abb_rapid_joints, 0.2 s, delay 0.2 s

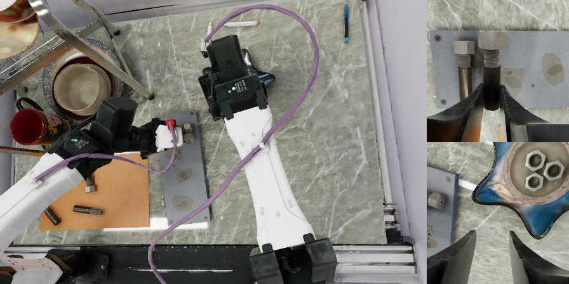R joints 17 127 113 -55 -10 -3, 460 -132 110, 32 29 -90, 42 -90 -15, 44. L joints -31 116 85 -33 29 43, 366 21 73, 10 -62 -78, -99 -17 1, 20. Camera 304 -194 707, 10 15 -98, 3 -99 -14
T_ROB_R: MoveAbsJ [16.7,126.6,113.4,-54.7,-10.1,-3.5], vmax, fine, tool0;
T_ROB_R: g_MoveTo 43.9;
T_ROB_L: MoveAbsJ [-30.9,115.5,85.2,-33.4,28.6,42.7], vmax, fine, tool0;
T_ROB_L: g_MoveTo 20.4;

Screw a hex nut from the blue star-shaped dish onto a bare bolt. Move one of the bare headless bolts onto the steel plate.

T_ROB_R: MoveAbsJ [15.0,131.7,114.5,-47.5,-4.3,-9.4], vmax, fine, tool0;
T_ROB_R: g_MoveTo 44.3;
T_ROB_L: MoveAbsJ [-31.5,118.2,84.4,-33.8,24.1,43.3], vmax, fine, tool0;
T_ROB_L: g_MoveTo 0.0;
